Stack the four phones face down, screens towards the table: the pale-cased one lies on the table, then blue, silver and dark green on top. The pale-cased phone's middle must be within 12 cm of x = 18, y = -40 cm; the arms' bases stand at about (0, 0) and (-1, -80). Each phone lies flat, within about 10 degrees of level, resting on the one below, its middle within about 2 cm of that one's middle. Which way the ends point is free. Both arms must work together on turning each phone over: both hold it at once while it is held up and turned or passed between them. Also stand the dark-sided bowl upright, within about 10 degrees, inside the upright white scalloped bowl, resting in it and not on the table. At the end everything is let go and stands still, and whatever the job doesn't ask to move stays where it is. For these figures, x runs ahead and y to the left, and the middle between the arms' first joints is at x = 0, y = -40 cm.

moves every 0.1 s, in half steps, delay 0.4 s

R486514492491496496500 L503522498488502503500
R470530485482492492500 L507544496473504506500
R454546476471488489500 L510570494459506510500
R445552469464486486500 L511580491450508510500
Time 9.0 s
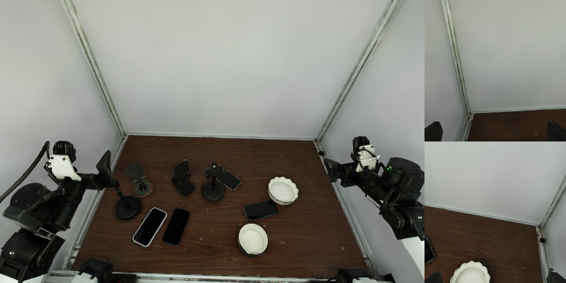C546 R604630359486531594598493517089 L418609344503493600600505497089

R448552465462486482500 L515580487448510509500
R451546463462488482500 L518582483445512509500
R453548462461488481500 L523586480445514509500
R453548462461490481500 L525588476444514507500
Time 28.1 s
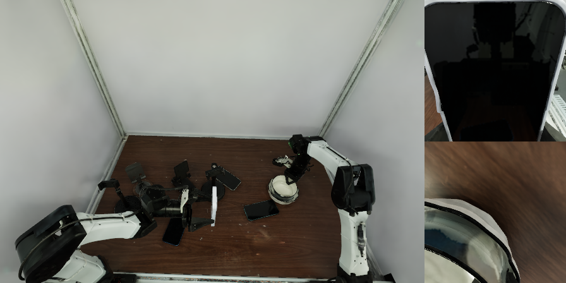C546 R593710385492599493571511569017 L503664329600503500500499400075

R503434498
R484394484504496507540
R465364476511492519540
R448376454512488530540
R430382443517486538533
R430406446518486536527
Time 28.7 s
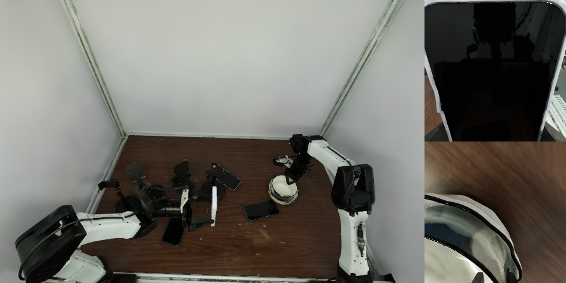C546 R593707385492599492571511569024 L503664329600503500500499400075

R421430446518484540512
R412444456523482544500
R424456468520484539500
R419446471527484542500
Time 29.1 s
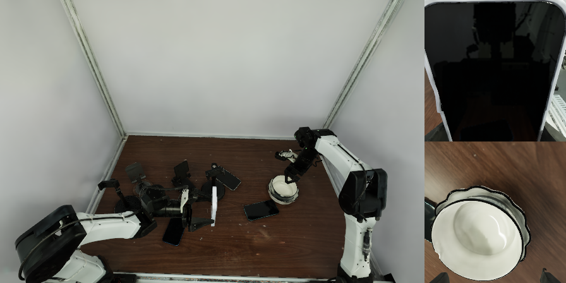C546 R588691378481598496567516572088 L503664329600503500500499400075

R413438474530484545500
R423444475526486541500
R419438471528484544500
R415436473530484548500
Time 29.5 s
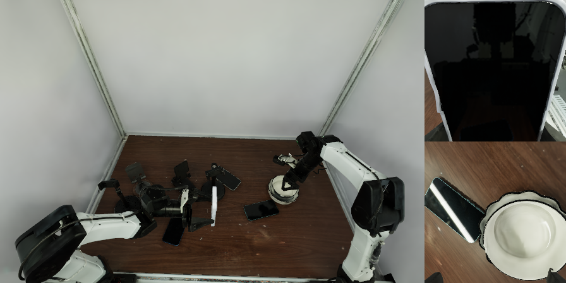C546 R581688371468595498561522576088 L503664329600503500500499400075

R426446471525486543500
R418438469526486545500
R411432470528486549500
R422440473525488543500
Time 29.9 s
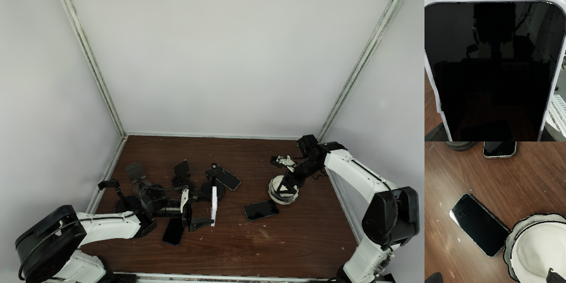C546 R571684364452588505552524582088 L503664329600503500500499400075

R419436468525486548500
R418430469526486550500
R427438473523488544500
R420432465525486548500
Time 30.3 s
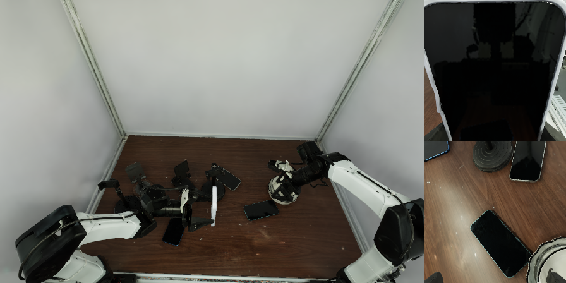C546 R563681358440580508543524587088 L503664329600503500500499400075

R416426465527486551500
R427434470523486544500
R423426466525484548500
R421418467527484551500
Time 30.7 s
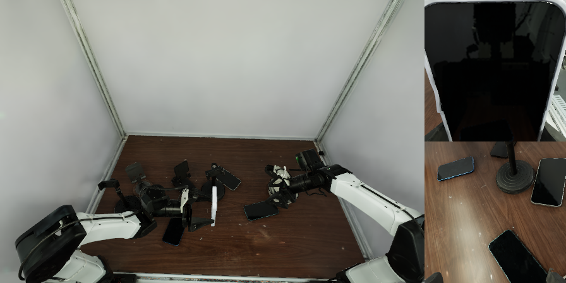C546 R553677352426567511534523591088 L503664329600503500500499400075

R432430465522486547500
R427422461523484549500
R424414463527484551500
R433420467526486545500
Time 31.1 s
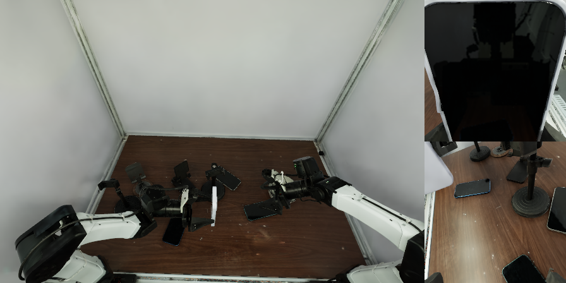C546 R544674346416553511526520594088 L503664329600503500500499400075

R433418460527484547500
R438414464527486547500
R441418462527486547500
R456426472522490538500
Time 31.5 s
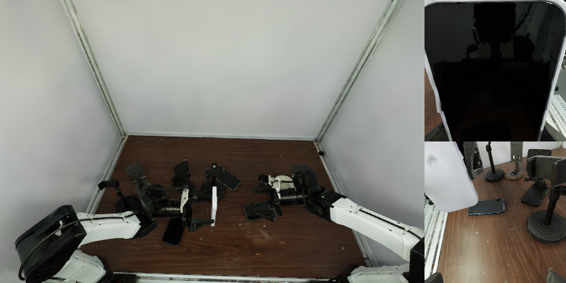C546 R534671339408538508516518597088 L503664329600503500500499400075

R463434480520492535500
R468442484515494530500
R467452482513494527500
R471458482511496524500
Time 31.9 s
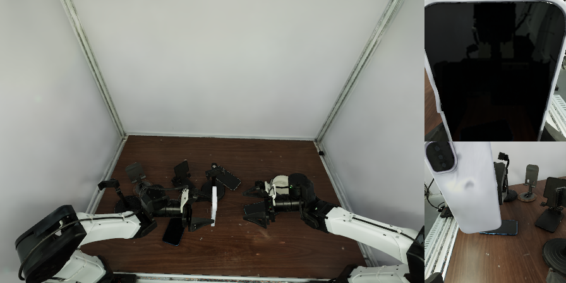C546 R527667334403525505509512599088 L503664329600503500500499400075

R476458486513498523500
R480460489512498521500
R481462490511498519500
R481464490511498519500
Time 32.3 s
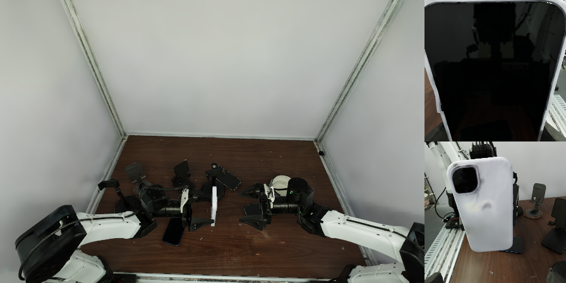C546 R522662331401514502503508600088 L503664329600503500500499400075

R483466491510498517500
R489470493508500514500
R494472497507502512500
R496474498504502511500
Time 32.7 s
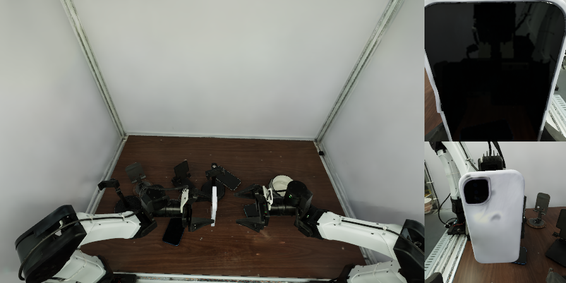C546 R520660329400508501501505600088 L503664329600503500500499400075

R496476498503502510500
R496476498503500510500
R496480498504500507500
R497484499
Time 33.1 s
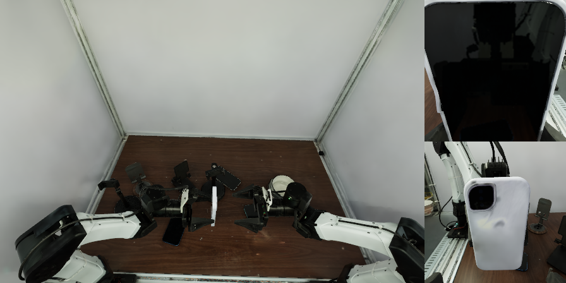C546 R519660328400505500501503600088 L503664329600503500500499400075

R498492501
R498494501
R498496501
hold
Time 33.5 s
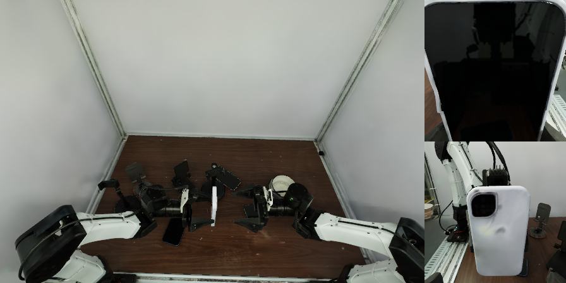C546 R518657328400502500501502600088 L503664329600503500500499400075

hold
L525504495499498498490
L547506489
L547504489
L551490489500500496490
L549468502503498489490
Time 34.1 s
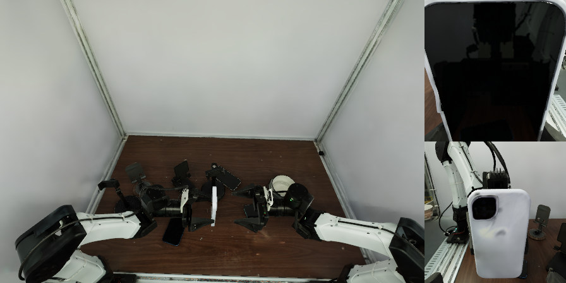C546 R518657328400502501501502600088 L503664330600503501501499400075

L553458504505498485490
L545460502506498487490
L538462501505498488490
L533458502505498488490
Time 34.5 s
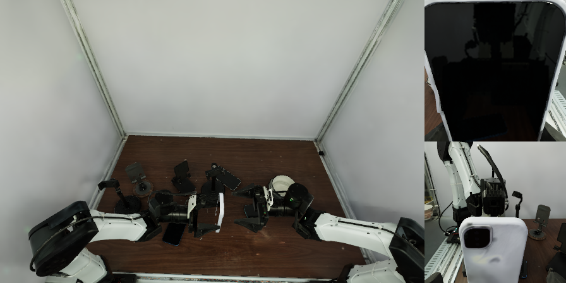C546 R518657328400502501501502600088 L509670327600507501501496400075

L534458503505500488490
L534460503505500488490
L533462502503500489490
L533462502503502489490
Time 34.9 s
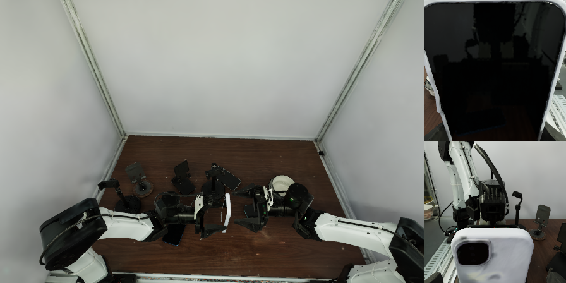C546 R518657328400502501501502600088 L514671327600506502502496400075

L530460499505502488490
L523460500506502490490
L518462499506502490490
L515460498506502490490
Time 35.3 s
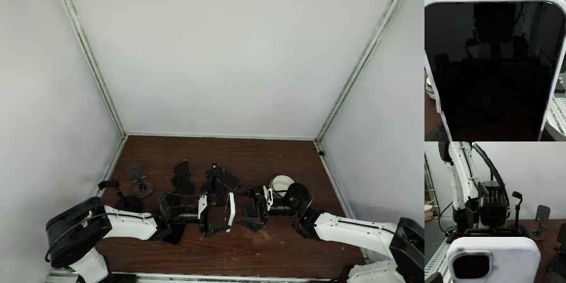C546 R518657328400502501501502600088 L517671327600506502503496400075

L515462498504502491490
L515462498504502491490
L512466497504502491490
L506478499501502495490
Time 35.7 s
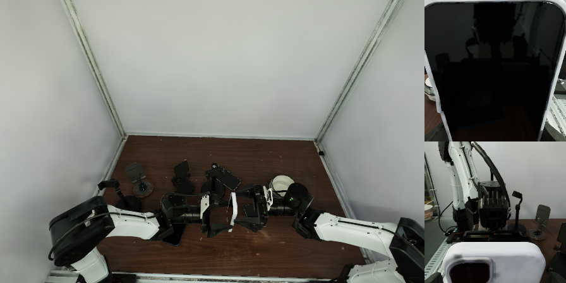C546 R518657328400502501501502600088 L518670328600506502503496400075

L502490499
L500494500
L500496500
L500496500
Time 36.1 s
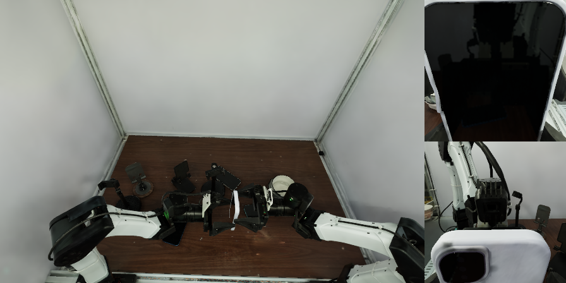C546 R518657328400502501501502600088 L520667327600503502502498400075

hold
hold
hold
hold
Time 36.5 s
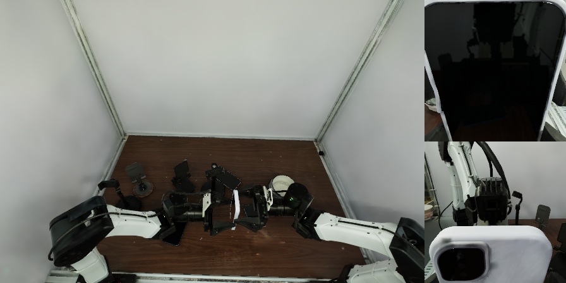C546 R518657328400502501501502600088 L520666328600502502502498400075

R500500500500500500469
R500500500500500500469
R500500500500500500480
R501500502500502500483
R501500502500502500483
R501500502500502500483
hold
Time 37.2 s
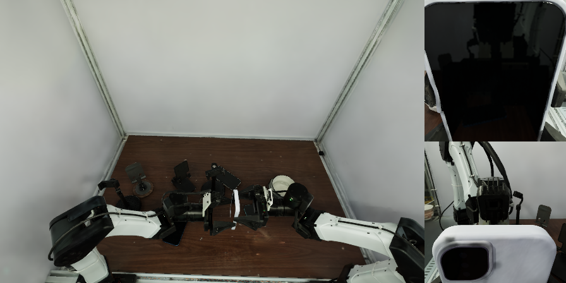C546 R518657328400502500500502600075 L520666328600502502502498400075

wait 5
L499498498502500499514
L499498498502500499514
L499498498502500499513
R501494497 L497512499
R501490495505496504490 L498522501495498507500
R501490495505496504490 L498522501495496507500
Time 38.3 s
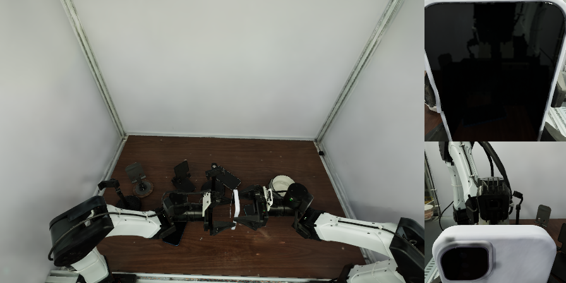C546 R518658329400503502502503600075 L520664327600500501501499400087

R501490495505496504490 L491522501495498507500
R501492495504496502490 L485522502495498507500
R501492495504496502490 L473522502495498507500
R502492496 L464524502495498507500
R499506494504496491490 L456528500495498507500
R495518491506496478490 L453528502495498507500
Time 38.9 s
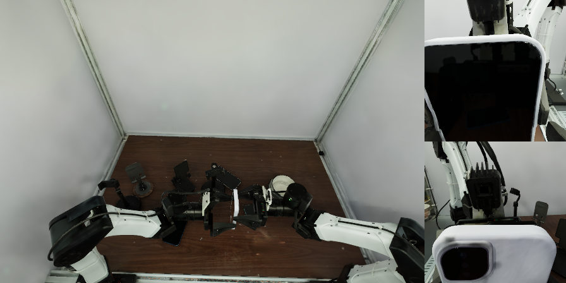C546 R518658329400504503503504600075 L520663327600498500500500400088

R492532486506496462490 L451530503493498508500
R486540480504494451490 L448526502495500507500
R484548477503492445490 L448526502495500507500
R489566476502494439490 L447528500493502508500
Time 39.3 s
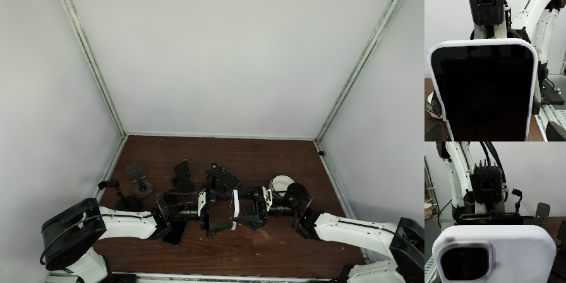C546 R518658328400504501501502600075 L517662327600498501501500400088

R495578480501496433490 L447530500493502508500
R499586478500496431490 L449530499492502509500
R499588478499496429490 L449528499492502509500
R502594476499496429490 L452524500492502509500
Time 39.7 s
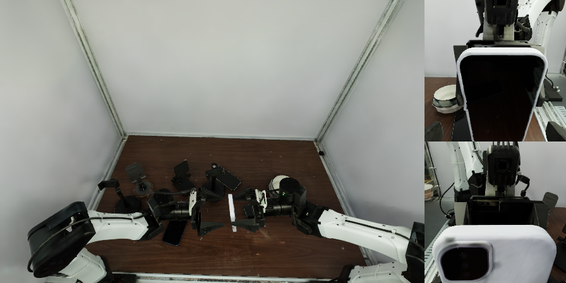C546 R516660325402521498497496600075 L510661327600497502502501400088

R507594475499496427490 L452522500492502509500
R508588474500496428490 L453522502490502510500
R511582475500496428490 L454524501488502511500
R514578476501496430490 L455526503488502511500
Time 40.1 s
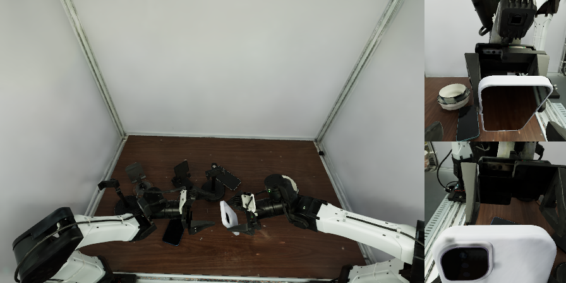C546 R513666323411545496493493599075 L503659328600496502502502400088

R517578474501496430490 L457528502486504512500
R521578472503496429490 L457530502486504512500
R523576473502496427490 L457528502485504513500
R525574472502496427490 L456528500486504512500
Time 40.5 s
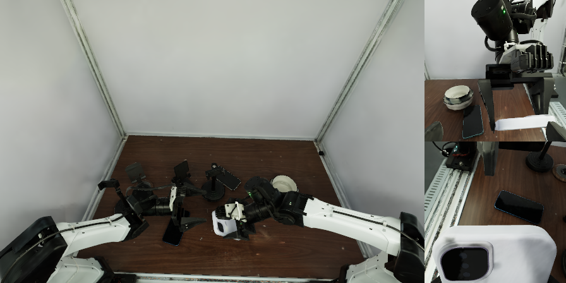C546 R510676319429570495487493599075 L495655329600495502502504400088

R529570474502496427490 L457526502484504512500
R535570473504496426490 L457526502485504511500
R539570471503496425490 L458526503484504512500
R543572471503496425490 L458524503485504511500
